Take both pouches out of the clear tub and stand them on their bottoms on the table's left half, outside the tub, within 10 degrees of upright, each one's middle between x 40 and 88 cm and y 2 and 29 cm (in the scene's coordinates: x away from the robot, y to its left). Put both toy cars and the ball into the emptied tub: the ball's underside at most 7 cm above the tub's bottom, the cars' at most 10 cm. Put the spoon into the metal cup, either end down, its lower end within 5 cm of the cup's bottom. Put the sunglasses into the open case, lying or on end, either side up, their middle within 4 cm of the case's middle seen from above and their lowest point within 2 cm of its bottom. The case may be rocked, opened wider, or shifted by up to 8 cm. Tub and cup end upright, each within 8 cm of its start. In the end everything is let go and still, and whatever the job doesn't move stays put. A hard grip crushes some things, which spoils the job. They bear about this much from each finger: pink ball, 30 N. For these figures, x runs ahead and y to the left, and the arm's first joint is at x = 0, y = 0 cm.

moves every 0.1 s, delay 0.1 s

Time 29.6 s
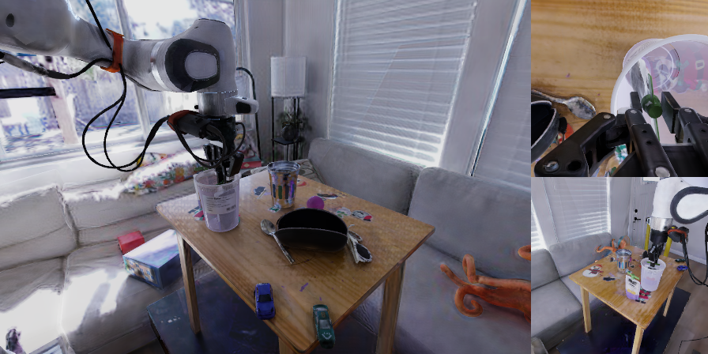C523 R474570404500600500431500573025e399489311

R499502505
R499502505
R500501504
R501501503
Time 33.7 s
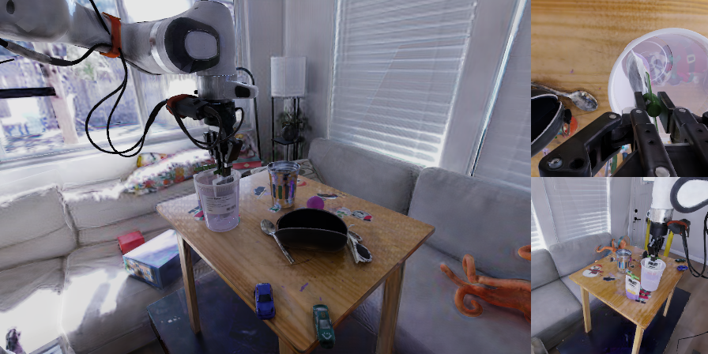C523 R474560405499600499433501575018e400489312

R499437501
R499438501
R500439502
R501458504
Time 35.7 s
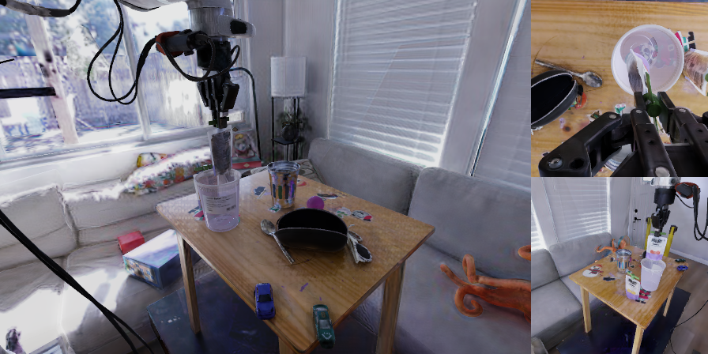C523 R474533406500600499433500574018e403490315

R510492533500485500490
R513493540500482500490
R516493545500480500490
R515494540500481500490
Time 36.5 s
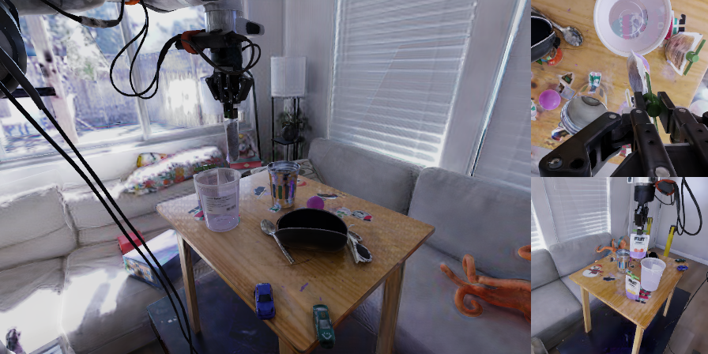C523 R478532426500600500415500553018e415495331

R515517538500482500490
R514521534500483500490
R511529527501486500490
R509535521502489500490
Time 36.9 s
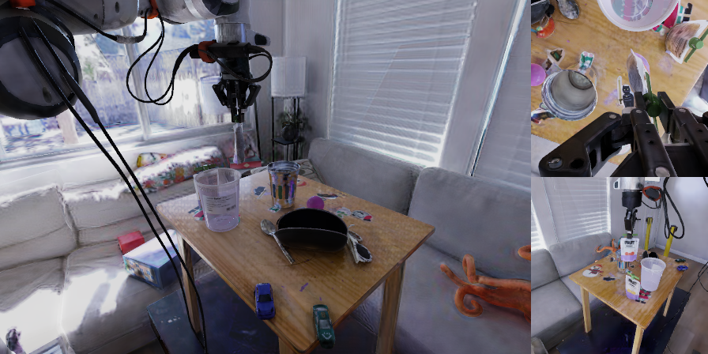C523 R481538435500600498408500540018e421500340

R508537516502492499490
R505541510502493499490
R503545506502494498490
R501545503502495498490
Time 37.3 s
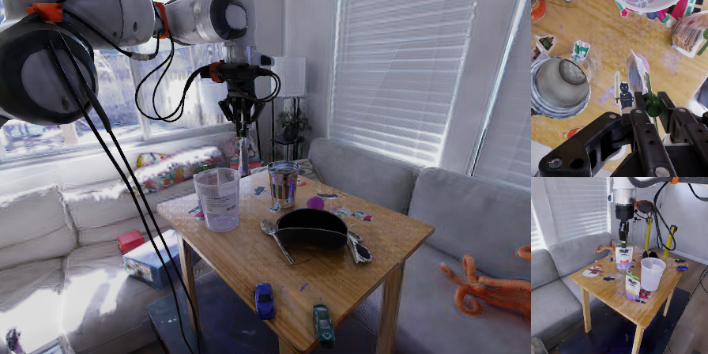C523 R483549440499600498407500535018e423502342

R500541500502495498490
R499534497502495498490
R499526495503496498490
R499519494503496498490
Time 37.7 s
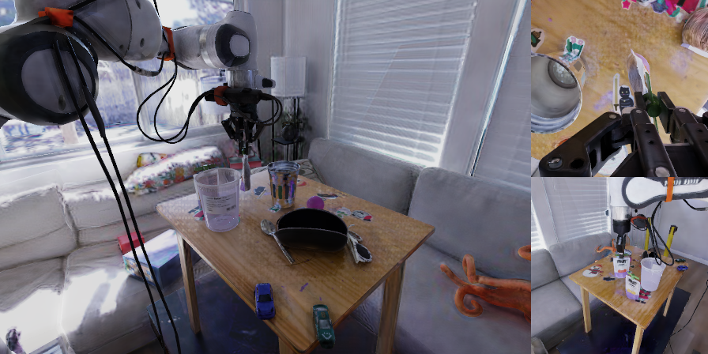C523 R484563442499600497406500534018e423502342

R499514493503496498490
R500511492503497498490
R500508492503497499490
R500506493502497499490
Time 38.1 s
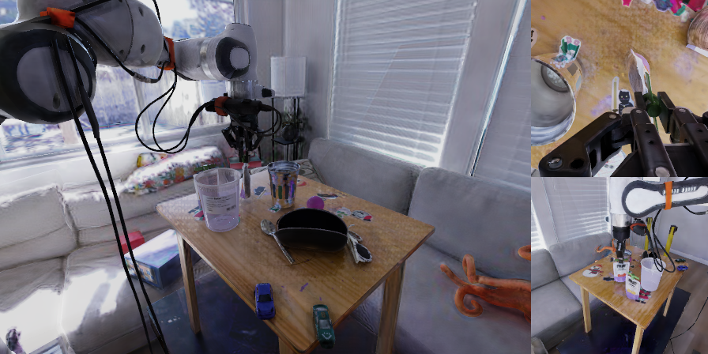C523 R484568442499600498406500534018e422501342

R500505493503497499490
R500506495503497498490
R501507495503497498490
R500505494503497499490
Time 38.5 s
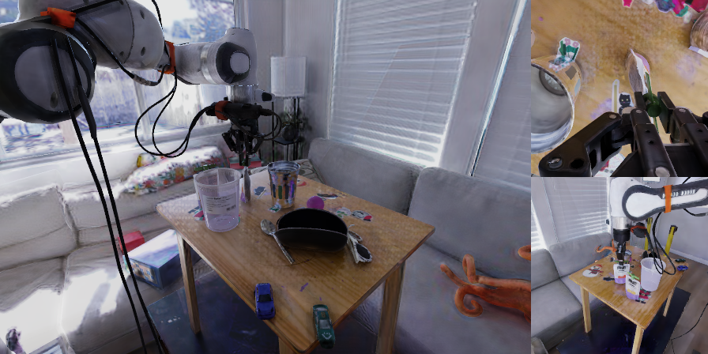C523 R484571442499600498406500534018e422501342

R500502494503497499490
R501499494503497499490
R501499494502497499490
R501499494502497499490
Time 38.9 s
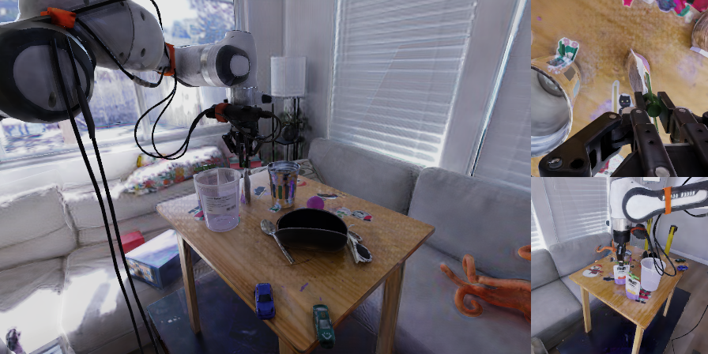C523 R484572442499600498406500534018e422501341

R501499494502497499490
R500499495502497499490
R498500496
R497500498
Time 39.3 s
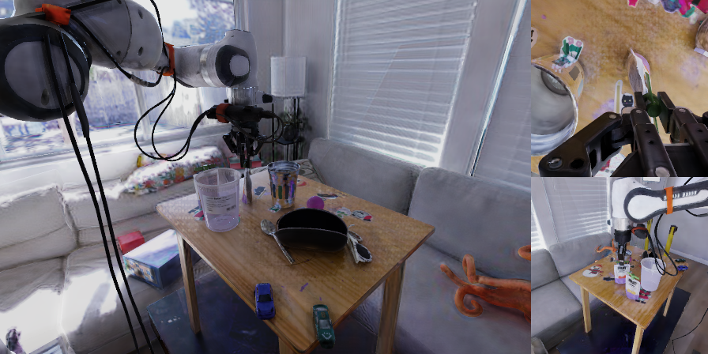C523 R484572441500600499405501532018e421500340

R497501500
R498501501
hold
hold
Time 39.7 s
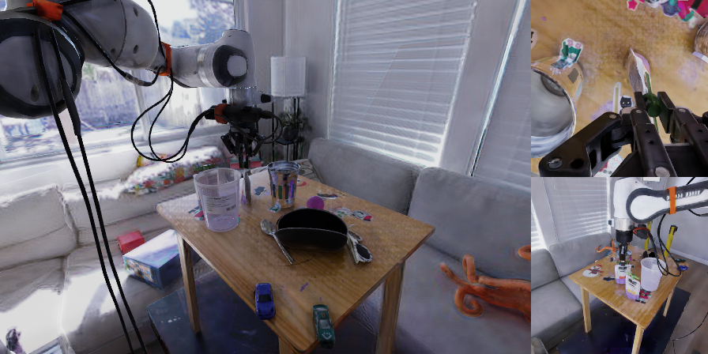C523 R484572440501600499405501531018e420499339

hold
R501500502
R500500502
R500500502
R500500502
R500500502
R500500502
R500500502500500500518
R500500502500500500518
R500500502500501500518
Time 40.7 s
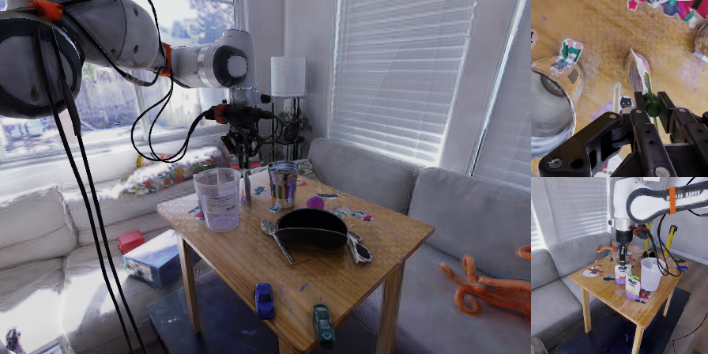C523 R484572440501600500405501531022e420499339

R501500502500501500510
hold
hold
hold
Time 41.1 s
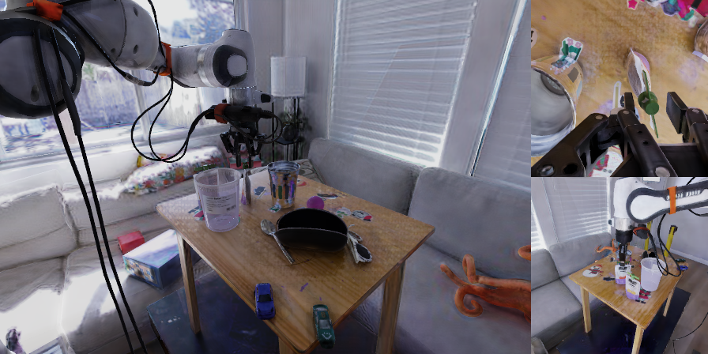C523 R484571441501600500405501531036e420499339

hold
hold
hold
hold
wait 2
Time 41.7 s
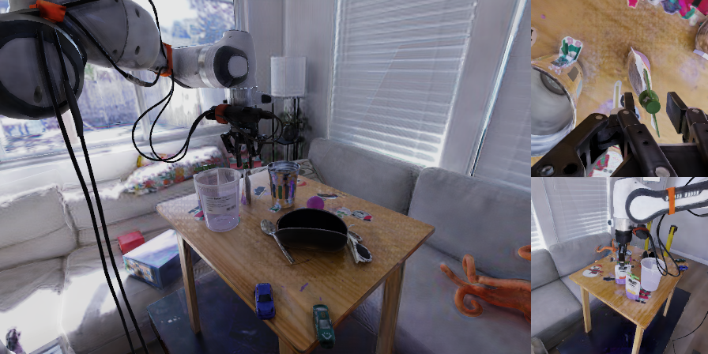C523 R484572441501600500405501531036e421499339

hold
R504481493501499500517
R509463487502498500517
R519464475503496500514
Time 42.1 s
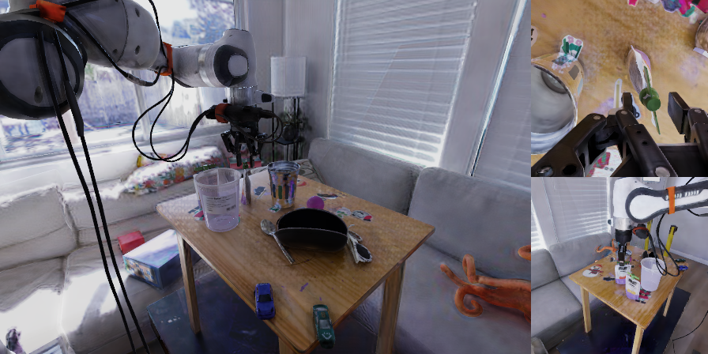C523 R485570441501600501405501532043e421499339

R526472464503494500500
R529485456503492500500
R519494464502493500500
R517500464502493500500
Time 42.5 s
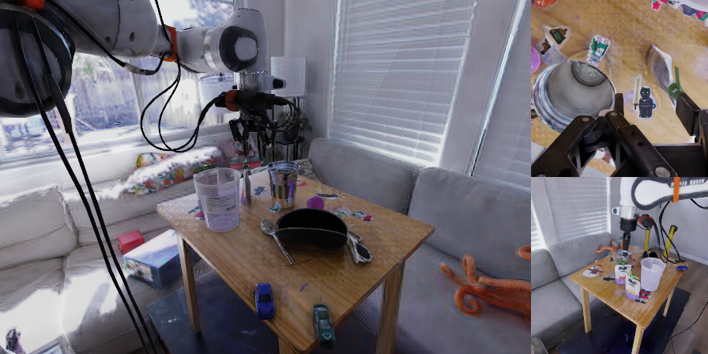C523 R493562435502600505404500530053e421498335

R517502463503492499500
R522501460504491498500
R516501466504493498500
R517500465504493498500
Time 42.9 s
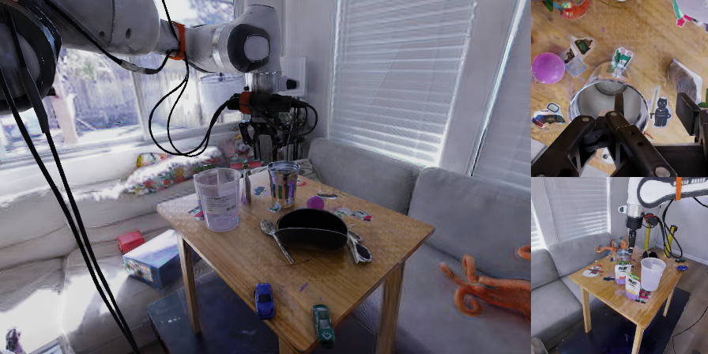C523 R501562426501600507403500525053e421497332

R518500464505493498500
R522501460505492498500
R516501466504493499500
R517501465505493499500
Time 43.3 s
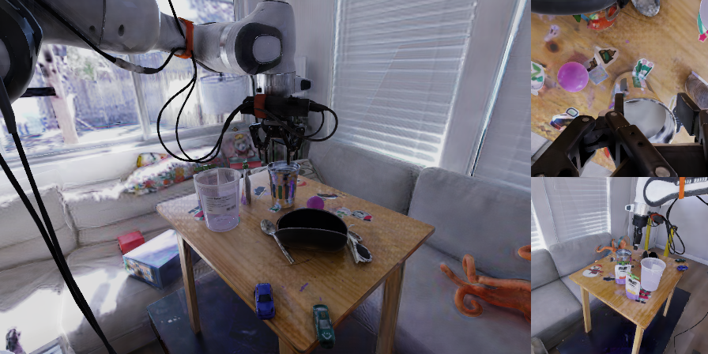C523 R509561418502599510402500521053e420495328

R519501465505492498500
R523501461506491498500
R516501468504493498500
R517503467504493498500
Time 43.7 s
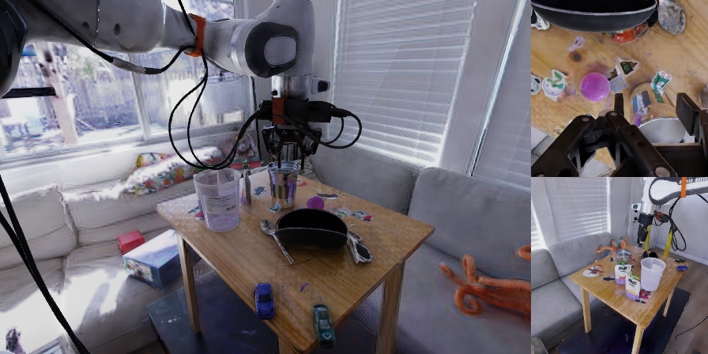C523 R516562409501599515401499517053e421495325

R518504467505493498500
R522505463506492498500
R516504469504493498500
R517506468504493498500
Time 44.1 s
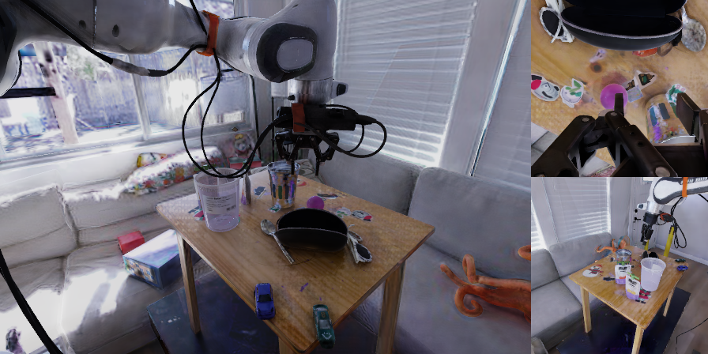C523 R524562400501598518401499512053e422495323

R518508469505492498500
R522511466506492498500
R517510472504493498500
R520513471504494498500
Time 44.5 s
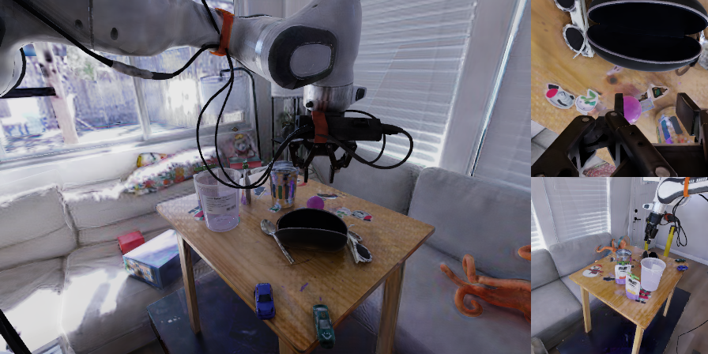C523 R530564392501597522400499508053e423495321

R522516472504493498500
R526520469505492498500
R520517475504494499500
R521519474504494499500
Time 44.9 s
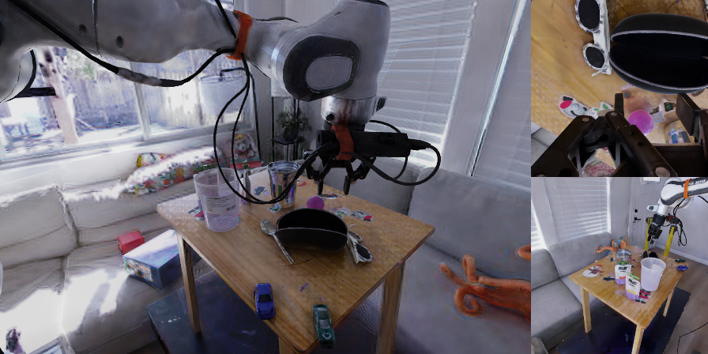C523 R537567383500597526400499504053e426496320

R523520474504493498500
R525520473505493498500
R522517477504494498500
R520516480503494498500
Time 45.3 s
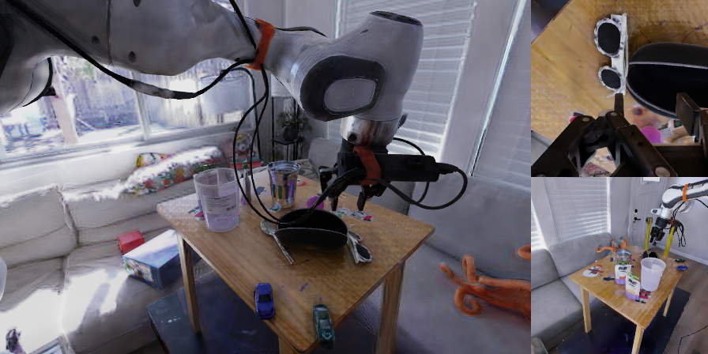C523 R543573376498596529400498500053e430497319

R518514484503495498500
R516512487503495498500
R515511488503495498500
R513509488502496498500
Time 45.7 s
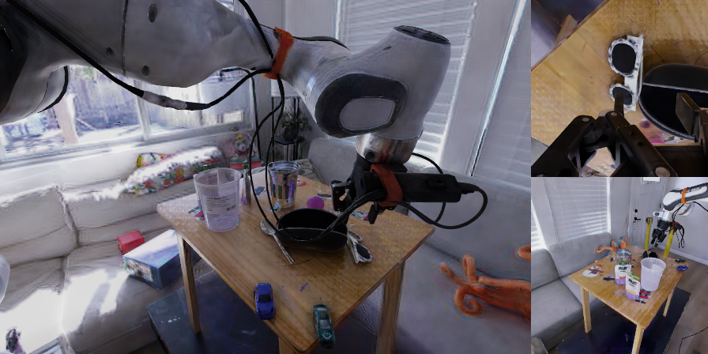C523 R547578371497595532400498497053e433499319

R512508490502496498500
R511507491502496498500
R510506492502496498500
R510506491501496498500
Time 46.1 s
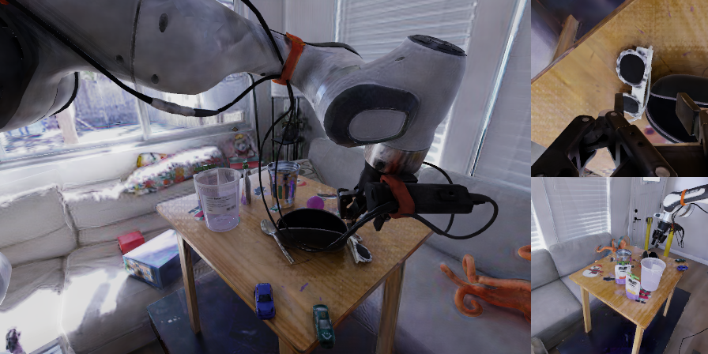C523 R549580369497594533400498496053e436500319

R509506491501497498500
R507504493501497498500
R506502494501497498500
R505501496501497498500
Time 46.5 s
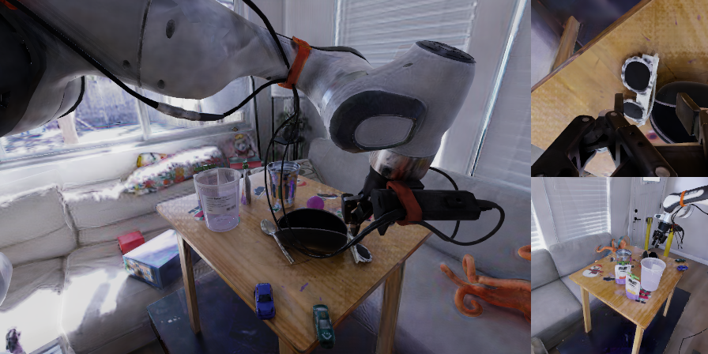C523 R551582368497594533400498495053e437501319

R504500496501497498500
R503500496501497498500
R503500496501498498500
R503501496
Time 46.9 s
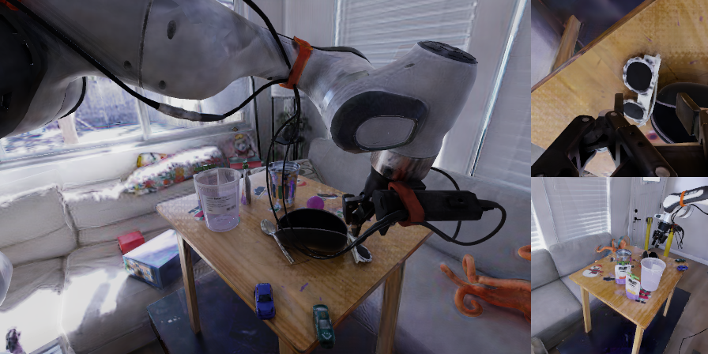C523 R551581367497594534400499494053e437501319

R502501497
hold
hold
hold
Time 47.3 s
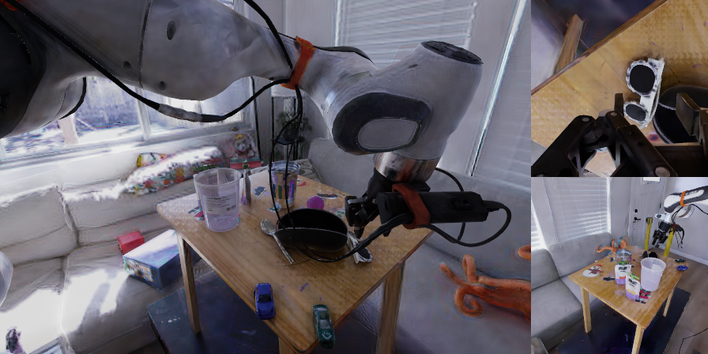C523 R552581366498594534400500493053e437501319

hold
hold
R498501501
R498501501
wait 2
R499499501
R499499501
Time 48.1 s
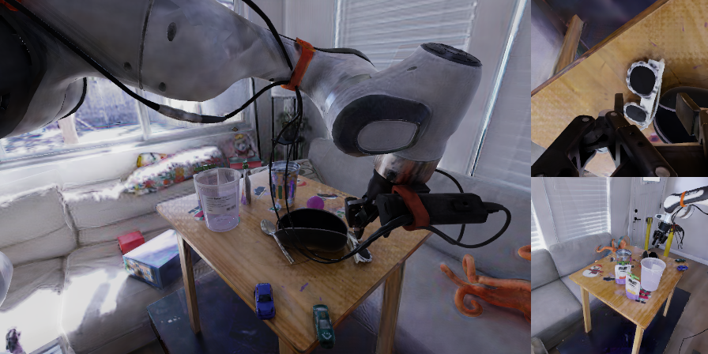C523 R552582366498594534400500493053e438501319

R499498501
R498512503500495500500
R497523504500492500500
R497527504500491500500
R499529505500494500500
R501526506500496500500
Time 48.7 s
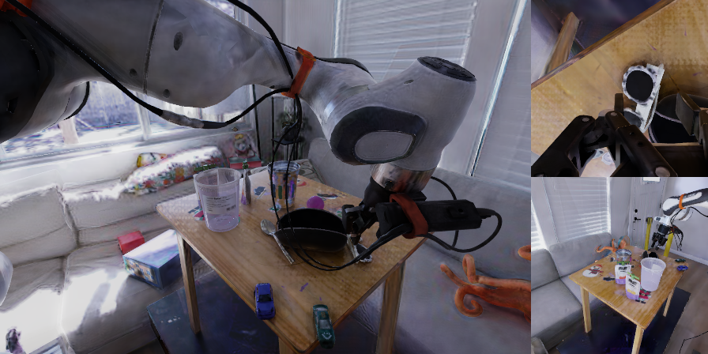C523 R551587367496594534401500487053e438501319

R501522506
R501518506
R501515505
R501512505
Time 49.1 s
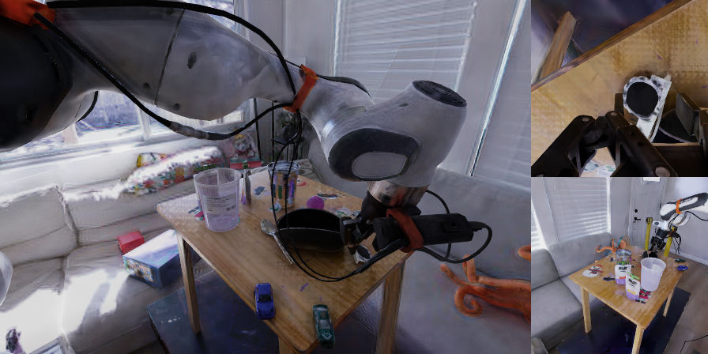C523 R550594369495594534401500484053e440503320

R501509504
R501509503
R502509503
R502510504
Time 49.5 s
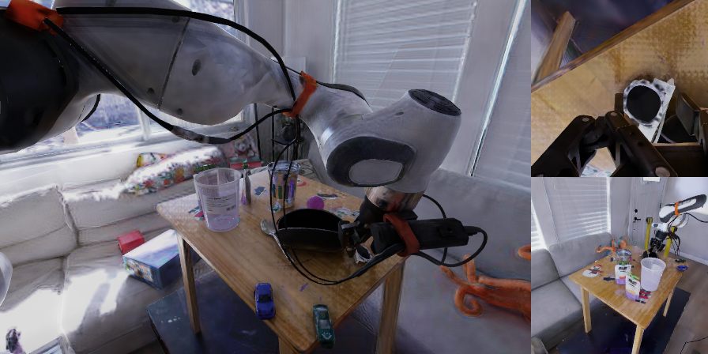C523 R550596370495594534401500484053e441503321

R502509503
R502506503
R502504502
R502502501
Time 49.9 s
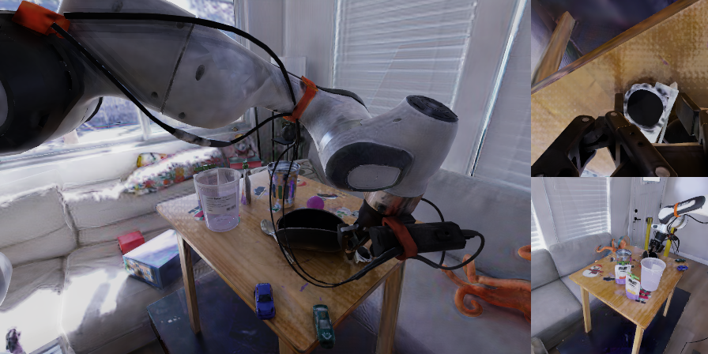C523 R550598371495594534401500484053e441504321

R502502501
R502502501
R502502501
R502501501
hold
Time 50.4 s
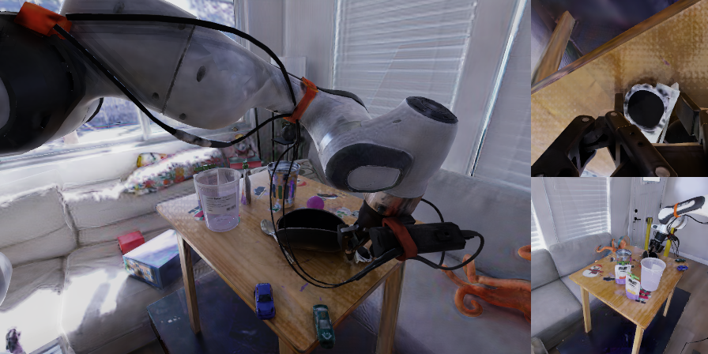C523 R550598371495594534401500484053e441504321

hold
hold
hold
hold
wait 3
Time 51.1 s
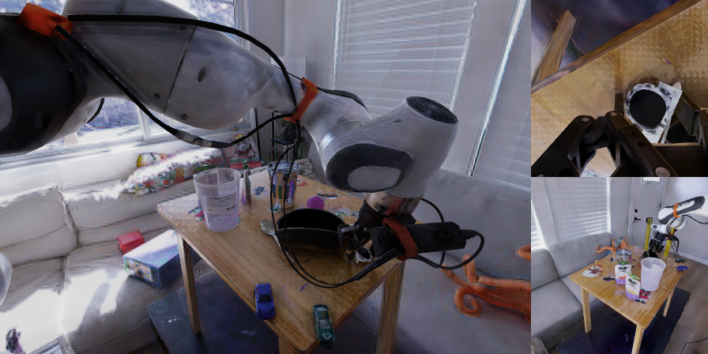C523 R551598371495594534401501484053e441504321

hold
hold
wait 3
R498500500500499501460
R498500499500499501460
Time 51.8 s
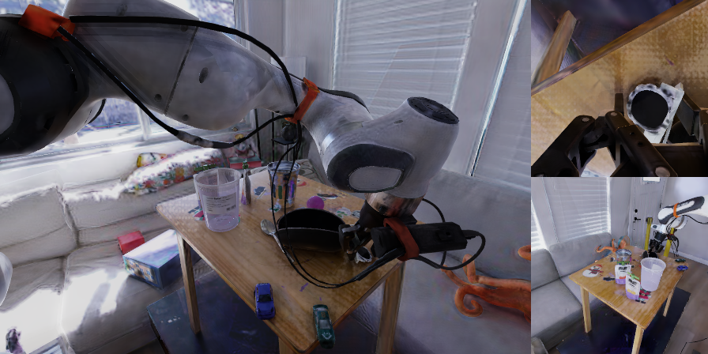C523 R551599371495594534401501484051e442504321

R498500499500499501460
R497501499500499501460
R497504500500500501461
R495510500499500501469
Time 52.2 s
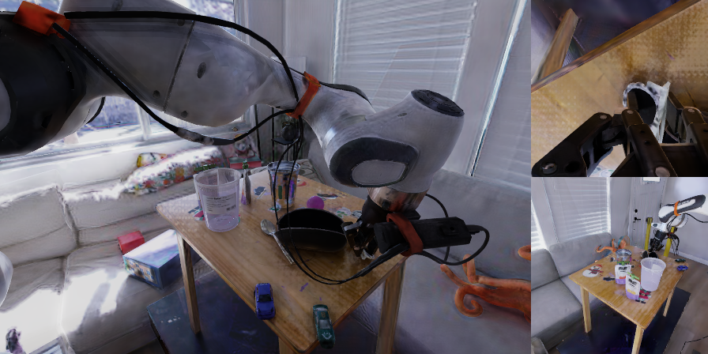C523 R552596371495594534401501484029e442504321

R495511500499500501471
R495511500499500501471
R495511500499500501471
R495511500
R495511500
R495511500
R495511500
R495511500
R495511500
R504505501
R512499502
R515476500499499501490
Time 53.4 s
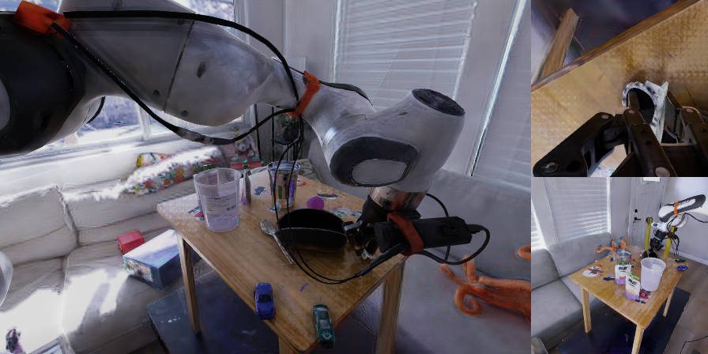C523 R552595371495594535401501483027e442504321

R517454497499498501473
R510436497497495499476
R503425498495492498479
R494437501492486496481
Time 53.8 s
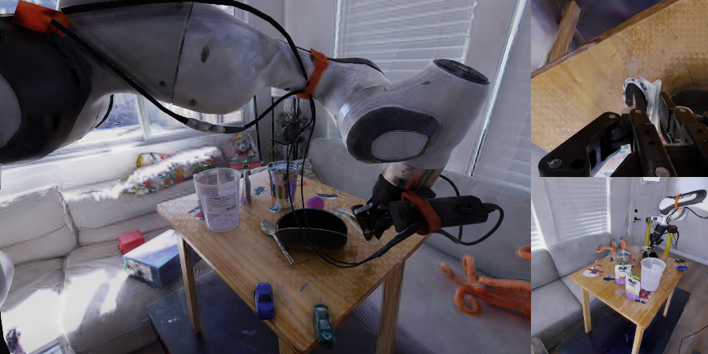C523 R555583372493593535402501479018e443505321

R487452503490481494482
R483471505490477493482
R480483505490475492482
R479490505490474492490
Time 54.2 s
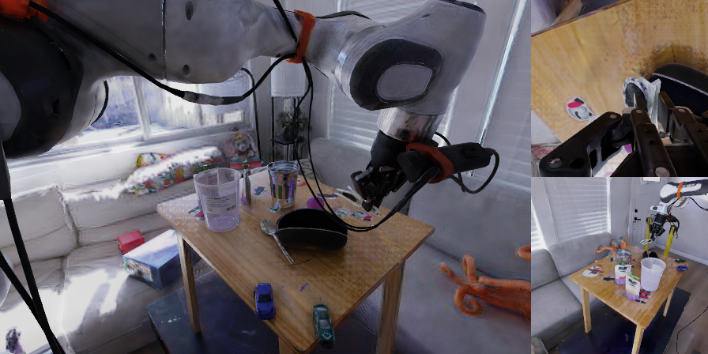C523 R552569374492596528408504461017e442504322

R478493503490474491490
R477493502491474490490
R475493501492474490490
R474493501493474489490
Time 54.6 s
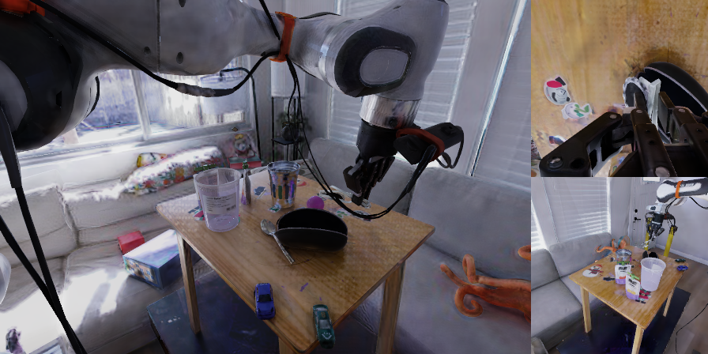C523 R547568377493598519423507437017e439503323

R475494501494474488490
R475495502495474487490
R475495502496474487490
R480496499497481489490
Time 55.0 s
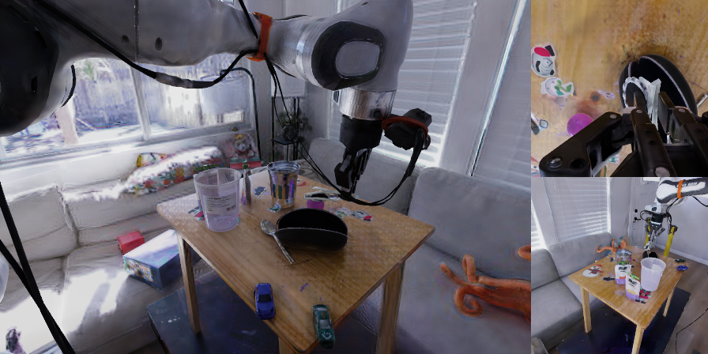C523 R542566380497599514443510418017e434500323

R481496497498483490490
R483497497498484490490
R484498497498484490490
R486498497498489492490
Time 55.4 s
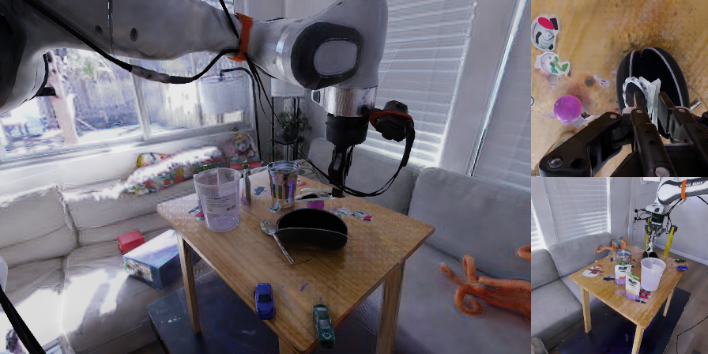C523 R538565382501599514460513409017e428497321

R487498497498490492490
R488497497499490492490
R488497497499488492490
R487497498499488492490
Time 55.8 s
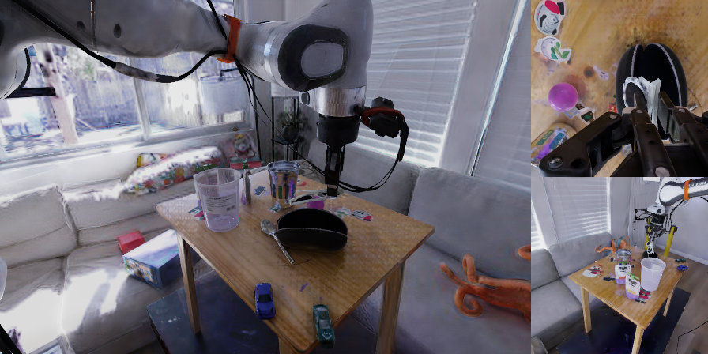C523 R535565383504599514471515405017e424495320

R488497497499490493490
R490497497499494494490
R493498496499497495490
R495498495499499495490
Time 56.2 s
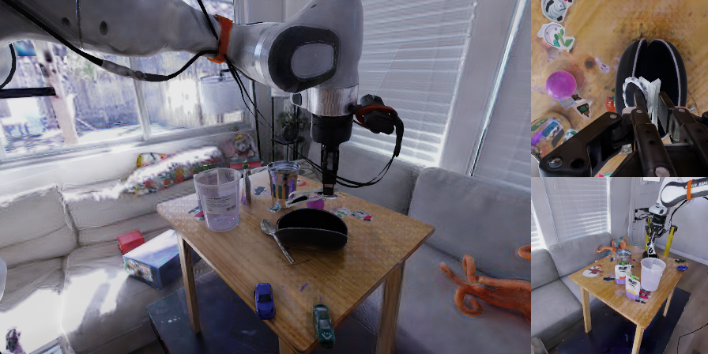C523 R533565383506599515481516403017e422494319

R496498495499499496490
R496498495499500496490
R496498496499500497490
R496499496
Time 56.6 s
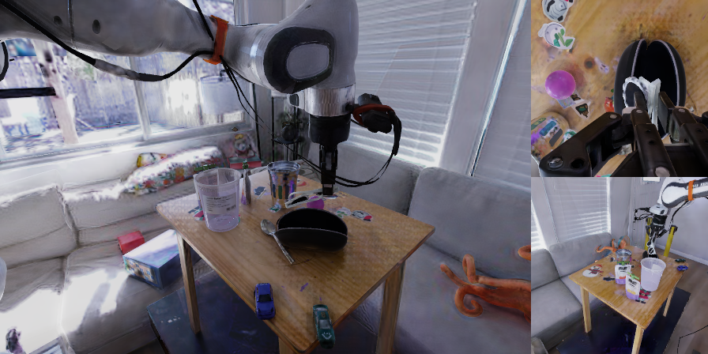C523 R533565383508599515482516403017e420493318

R498499497
R500500498
R502501499
R502501500
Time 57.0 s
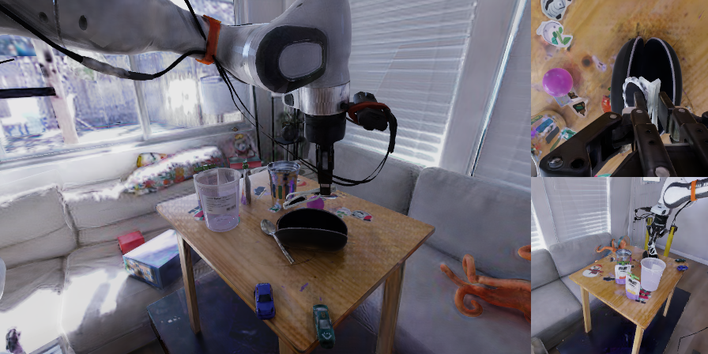C523 R531564382510598515483516403017e418492317

R502501501
R502500502
R502500502
R502500502
R502500502
R502500502
R502515499
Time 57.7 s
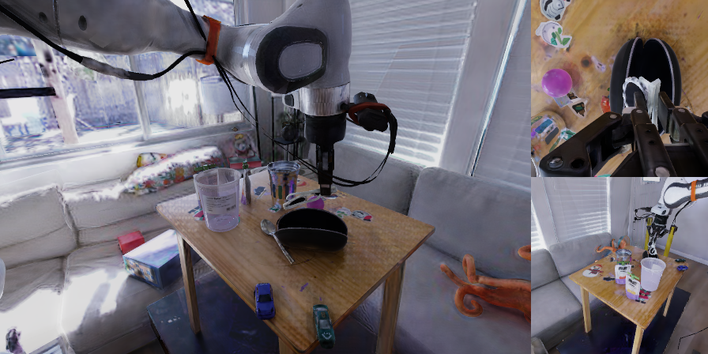C523 R531564382510598515482516403017e418492317

R502528497
R501534496
R499536496
R498531497
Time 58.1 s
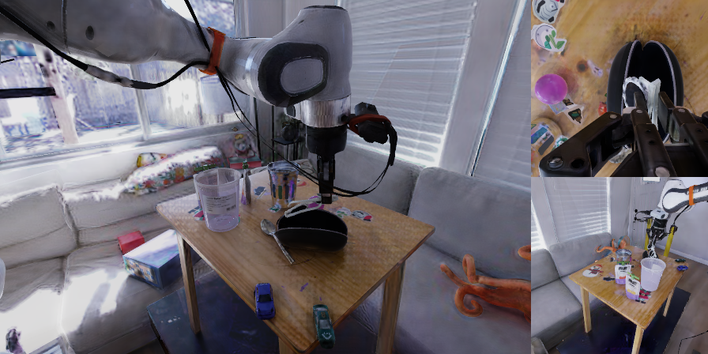C523 R532571381510598514481516403017e419493318

R498525498
R498520498
R498517498
R498514498
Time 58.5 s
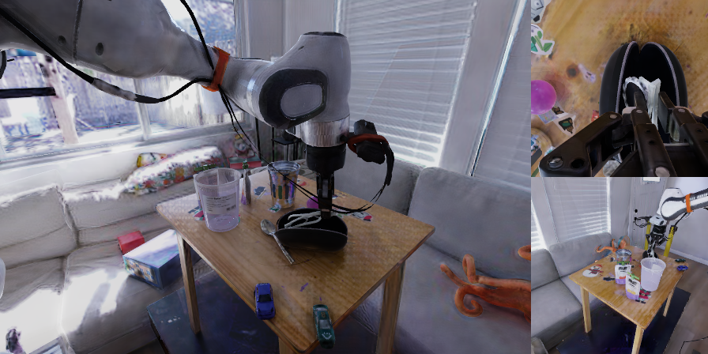C523 R532578381510599514481516403017e420493318

R498511499
R498510499
R498510499
R499511499
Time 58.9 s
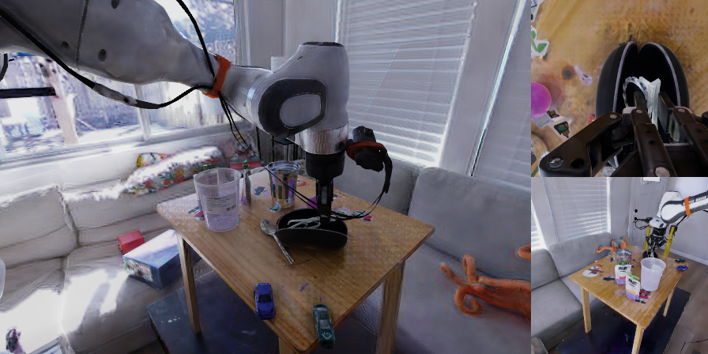C523 R532582381510599514481516403017e420493318

R499510500
R499508500
R499505500
R499503499
